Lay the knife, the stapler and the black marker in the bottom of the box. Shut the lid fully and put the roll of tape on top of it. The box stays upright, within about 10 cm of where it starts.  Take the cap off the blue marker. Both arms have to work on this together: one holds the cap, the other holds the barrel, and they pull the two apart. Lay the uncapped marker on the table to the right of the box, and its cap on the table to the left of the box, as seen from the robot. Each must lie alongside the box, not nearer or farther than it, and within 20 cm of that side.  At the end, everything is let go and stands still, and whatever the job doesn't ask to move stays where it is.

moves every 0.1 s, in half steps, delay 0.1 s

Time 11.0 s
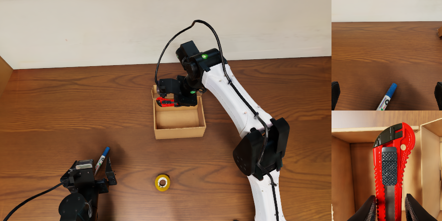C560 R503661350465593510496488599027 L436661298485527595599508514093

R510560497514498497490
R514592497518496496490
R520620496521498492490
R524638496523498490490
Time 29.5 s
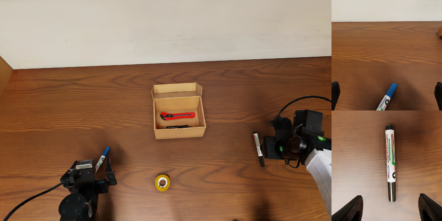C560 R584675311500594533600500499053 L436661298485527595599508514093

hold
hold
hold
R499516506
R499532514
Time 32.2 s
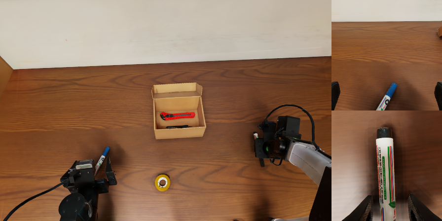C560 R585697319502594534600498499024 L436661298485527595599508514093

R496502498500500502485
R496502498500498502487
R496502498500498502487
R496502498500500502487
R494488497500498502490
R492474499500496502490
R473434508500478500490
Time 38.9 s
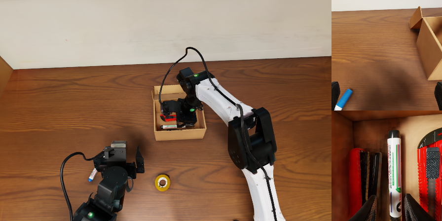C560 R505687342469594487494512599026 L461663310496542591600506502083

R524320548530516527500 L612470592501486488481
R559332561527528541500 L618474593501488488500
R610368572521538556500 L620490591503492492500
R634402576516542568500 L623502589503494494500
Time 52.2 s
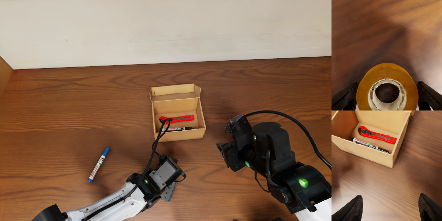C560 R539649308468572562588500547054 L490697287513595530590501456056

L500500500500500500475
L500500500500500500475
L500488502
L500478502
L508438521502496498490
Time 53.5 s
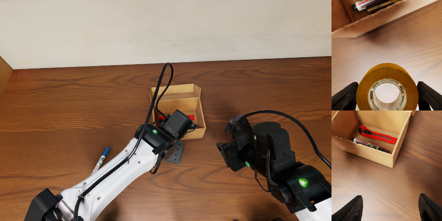C560 R539649308467572562588500547054 L496669312506596527595503468056

L542452656509486495490
L539484644507488495490
L534504632507488495490
L522524594506490497490
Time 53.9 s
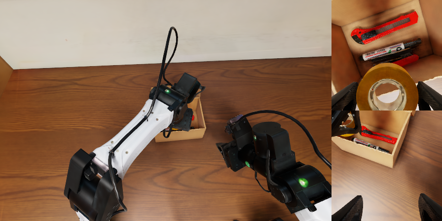C560 R539649308467572562588500547054 L503665336505596529597503475056

L514532566506494497490
L510520541507496495490
L509508531509496495490
L504496524509496495490
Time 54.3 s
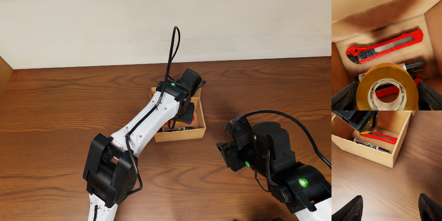C560 R539649308467572562588500547054 L505673343504596528597503477056

L502494518506496497490
L499496514504496496490
L499496514
L499496514
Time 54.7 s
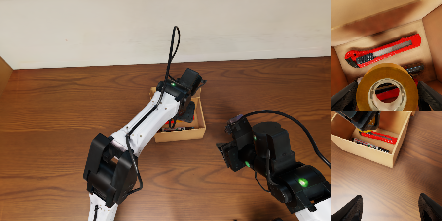C560 R539649308467572562588500547054 L505672344505595530597502477056

L499498512
L497498510
L499500506
hold
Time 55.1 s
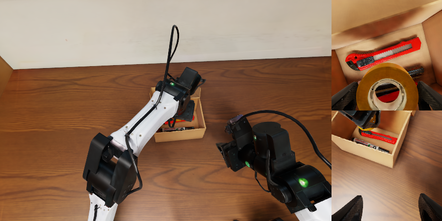C560 R539649308467572562588500547054 L505672346506595531597502478056

hold
hold
hold
L500500500500500500537
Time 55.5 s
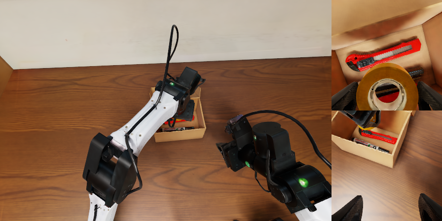C560 R539649308467572562588500547054 L505672346506595532598501478056

L500500500500500500537
L500500500500500500525
hold
hold
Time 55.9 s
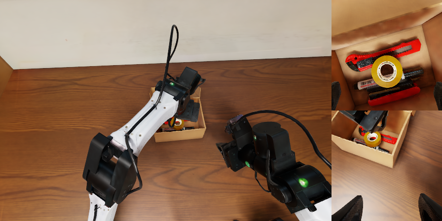C560 R539649308467572562588500547054 L505672346506595532598501478091

hold
L498484498
L499468494
L479436486496502504500
L465402483497502506500
L427404481495506508500
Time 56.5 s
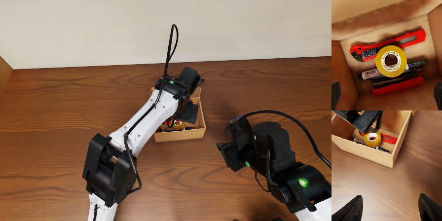C560 R539649308467572562588500547054 L502670342502597526598504479091

L394422474491510513500
L365446464485514515500
L355462459483518515500
L358486449479520512463
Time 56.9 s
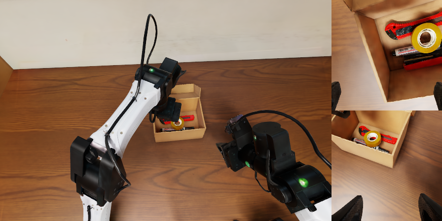C560 R539649308467572562588500547054 L484663338494599515597509479091

L364504446475522510463
L364520444471524505482
L363526442468524503500
L367532442468526497500
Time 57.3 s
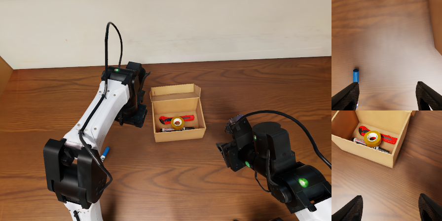C560 R539649308467572562588500547054 L459668331489599498596510474055

L374536445468526493500
L408528456477524492500
L437522466483522492500
L474514478489520493500
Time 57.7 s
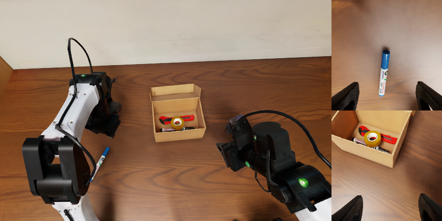C560 R539649308467572562588500547054 L437674323490598483595504468055

L493508487492516495500
L501504492494512497500
L503502492494508497500
L503502492494506497500
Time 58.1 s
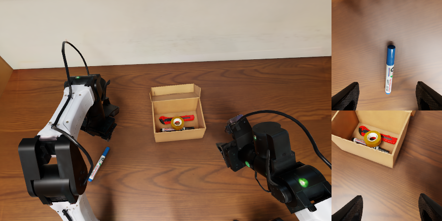C560 R539649308467572562588500547054 L435675322491598481593502463055

L503502494496506498500
L503502494
L503500494
L502500496
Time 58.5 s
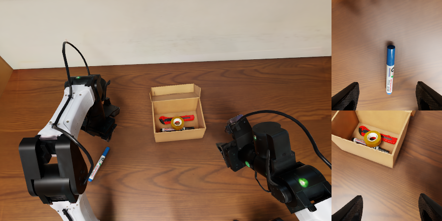C560 R539649308467572562588500547054 L435676322491598481592501461055

L502500496
hold
hold
L499516494
L499532488498498500500
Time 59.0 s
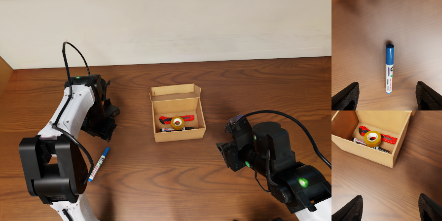C560 R539649308467572562588500547054 L435676321491597479592500460055

L496562480500496500500
L492582477504494500500
L492582475502494500500
L491568483502494500500
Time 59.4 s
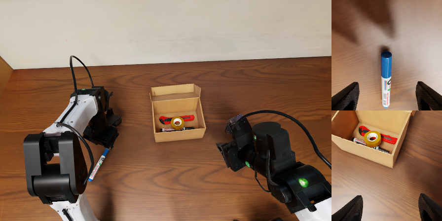C560 R539649308467572562588500547054 L435688316492597477592499461055

L494546497504496500500
L496534498
L496520502
L497508506
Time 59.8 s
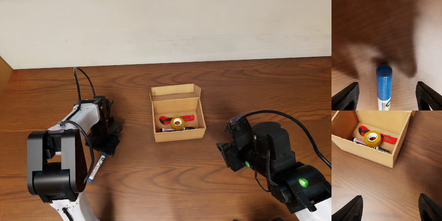C560 R539649308467572562588500547054 L434696314492597477592498462055

L497504508
L497502508
L497502508
L497502508
L498502504
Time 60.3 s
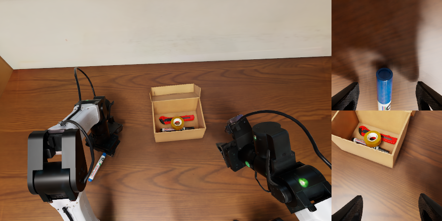C560 R539649308467572562588500547054 L434697314492597478592499462055

hold
hold
hold
hold
R481500490500492500500 L500500502502498502460
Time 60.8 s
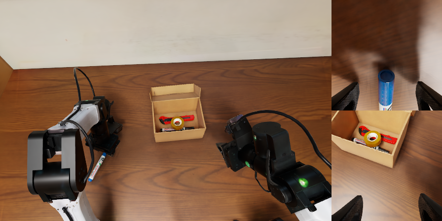C560 R539649308467572562588500547054 L434697315492597478593499462055

R462498481500482500500 L498500502500498502460
R412494456500458500500 L496488502502498504465
R369492434500438500500 L494478501501498506483
R344490420500424500500 L514450495505478507485
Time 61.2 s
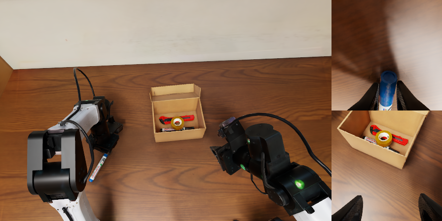C560 R531649304460572557582500558054 L436697314495597478593497464016

R339490413500422500500 L533424493509458507485
R374490431502436502500 L561400489517428508485
R408492446502452502500 L587390494524408506490
R453494468500472502500 L603392489522392502490
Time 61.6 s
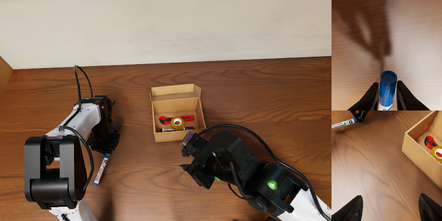C560 R508648293442572538555499584054 L440689311495597478599502485016

R472494479500484502500 L608400480516384497490
R485494487500490502500 L610402478511378493490
R487496487500492502500 L610398480509376491490
R489496487500492502500 L612394482505374490490
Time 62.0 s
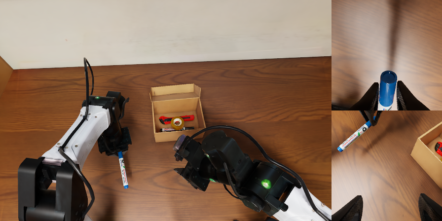C560 R504648292440572535549499587054 L455677306502598482592505538016

R489498487500492502500 L614390484501374488490
R491498491500494502500 L593406488501396488490
R495498493 L569424490501418488490
R498500496 L541446494501450490490
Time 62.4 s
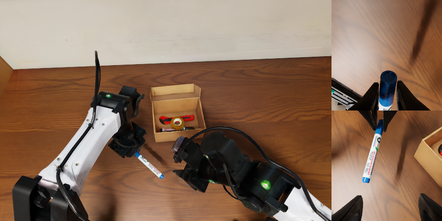C560 R503647290438571533547500588054 L470665303512598486559505581016

R498500498 L526458496503472492490
L518464500505488494490
L516464499507496495490
L514466499507500495490
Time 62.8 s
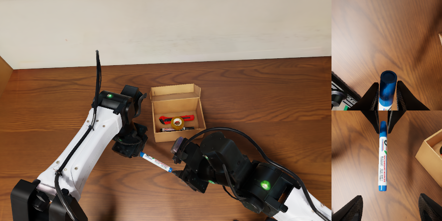C560 R503647290438571532546500589054 L472663303515598486544506590016

L514466499507502493490
L512472501509502495490
L506480501506502497490
L504490498
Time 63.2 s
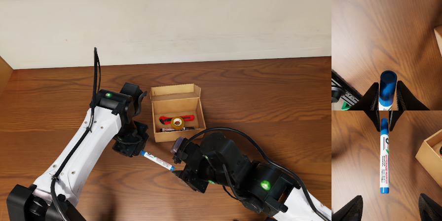C560 R503647290438571532546500589054 L474660303517598489544503590016

hold
hold
hold
R492508503
R484516505
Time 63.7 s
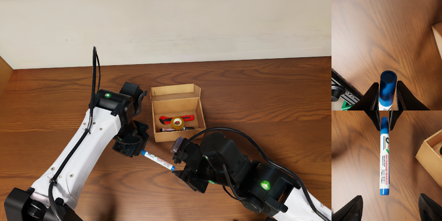C560 R502647290437571532546500589054 L474659303517598489544502590016

R465538509498504498500
R453560514496506496500
R459576514495510491500
R473584516493512487500
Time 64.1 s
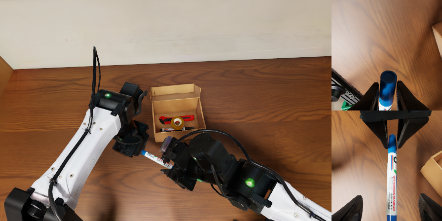C560 R493648291433567532543499590054 L474659303517598489544502590016

R489568513493512489500
R499554512495510491500
R507540507495508491500
R512534503497506492500
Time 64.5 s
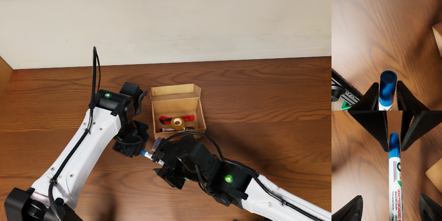C560 R488655293435568533545500589054 L474659303517598489544502590016

R514530501497506492500
R514528501497506492500
R514528501497506492500
R514528501497506492500
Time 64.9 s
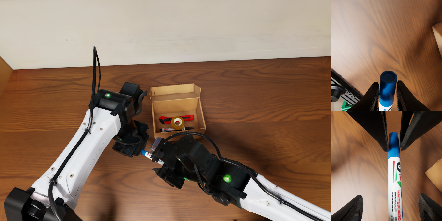C560 R488655294435569533545500589054 L474659303517598489544502590016

R512526499497506494500
R508518499496504496500
R504508500
hold
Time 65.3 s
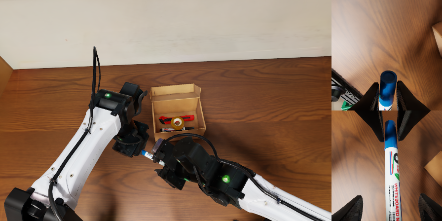C560 R490659294438571533547500588054 L474659303517598489544502590016

hold
hold
R502502500500500500460
R502500500500500500460
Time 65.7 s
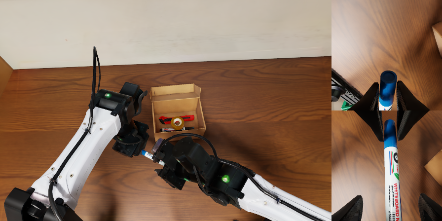C560 R490659294438571533548500588043 L474659303517598489544502590016

R502500500500500500468
R500500498500498500485
R500500498500498500486
R500500498500498500487
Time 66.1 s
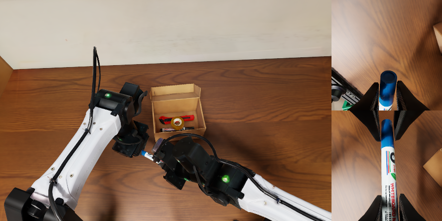C560 R490659294439571534548499588015 L474659303517598489544503590016

R500500498500498500487
R502502498 L492502503
R504502496 L485502507
R511506493 L471502513
R517508491 L456504522
R525512486 L441504533
R532516483 L422508543
R536518483 L405512550505500512490
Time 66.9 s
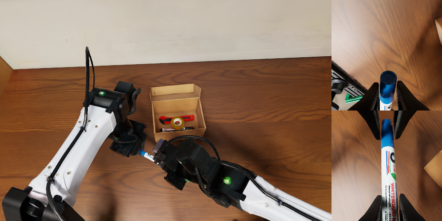C560 R490659294437569535548499588015 L474658302525596485545502589016

R538522481 L393516555508498519490
R521510492 L435510534505506510490
R510490499 L458512520499508508490
R504482502503500506490 L475514514497506506490
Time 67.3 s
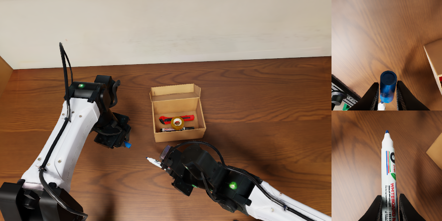C560 R496664290440573532547500588015 L461658309521597490542500591016

R502484502503500506490 L481512508498504504490
R502486504 L486512505
R500484504 L486510505
R499482506504500504490 L488510505
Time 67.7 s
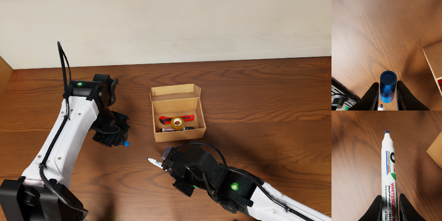C560 R496664290440573532547500588015 L460659310520597490544500590016

R499482506504500504490 L488510505
R498484504 L490510503
R498486504 L494506501
R498490502 L496502500
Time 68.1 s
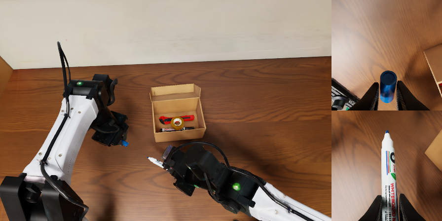C560 R497663290439572533547500588015 L459660311519598489544502590016

R498492504
R496492502
R496492502
R496492502
R496494502
R496492502
R498494502
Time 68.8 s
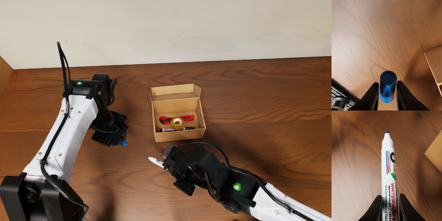C560 R497663290439572533547500588015 L458660311518598489544502590016

R498496502
hold
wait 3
R513504511500504500490 L501512512500496500490
R526508522500508500490 L502524524500494500490
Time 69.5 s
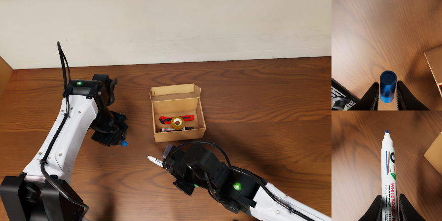C560 R496662291439571533547499588015 L458660311518598489544502590016

R562510550500520500490 L505558555500484500490
R592512568500526500490 L509584583500476500490
R616512577498530498490 L510602595498470500490
R620518571494528495490 L512604595496466500490
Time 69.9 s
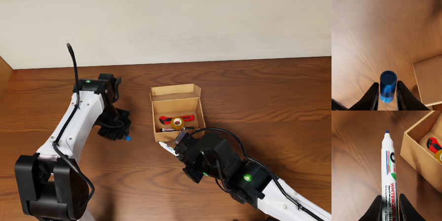C560 R507659302443569544560499580015 L459671321519598490539502592016

R620514571494526497490 L512594587498468500490
R620504577496526500490 L511588581500468498490
R613504580498526500490 L509576555500476498490
R603506583500524500490 L509566533498482498490
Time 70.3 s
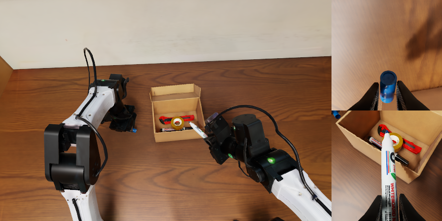C560 R530660317455571554576499565015 L460688335519598492526503596016

R591534580498524502490 L507544515498488498490
R585554582500526502490 L507530507500492498490
R566594570496528502490 L506516503
R551630559494532501490 L507512495
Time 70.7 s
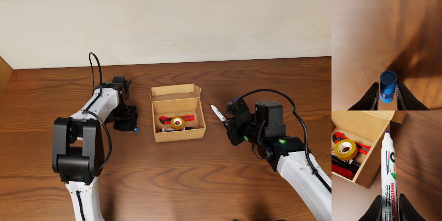C560 R546663333465569564587497550015 L460695339519598494521502598016

R532660527486532501490 L507512491
R526678500478536500490 L507512491
R519652486480530500490 L507512491
R514626479482522498490 L507512491
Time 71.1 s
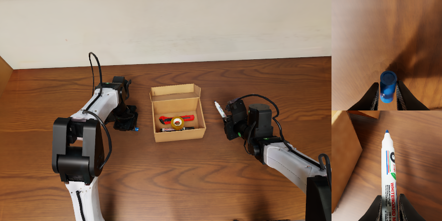C560 R551681343473566570593498538015 L460695339519598495521501598016

R506594472484514499490 L505512488
R504572472486508499490 L505508490
R502552472488506499490 L505504494
R500542472488504499490 L504504496
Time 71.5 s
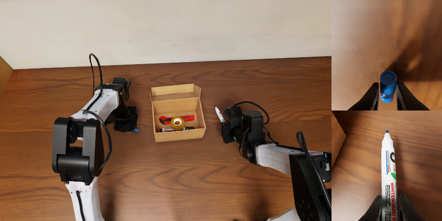C560 R552691344477568570595499532015 L460696339519598494520502598016

R500538472490502499490 L502504496
R500538472490502497490 L502504496
R498538472488502497490 L502504496
R500538472488502497490 L502502496
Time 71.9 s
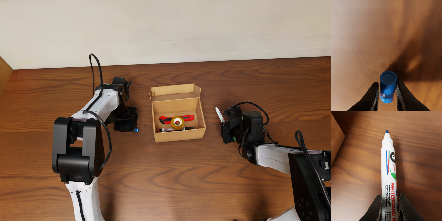C560 R552692343478568570595499531015 L460696339519598494519502598016

R500530478490502499490 L500502496
R501518486
R501508494
hold
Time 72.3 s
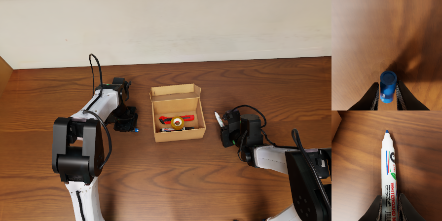C560 R552696340479571567595500531015 L460696339519598494519502598016

hold
hold
hold
R498498500500500500540 L500502498498500500540
R498498500500500500540 L500502498498500500540
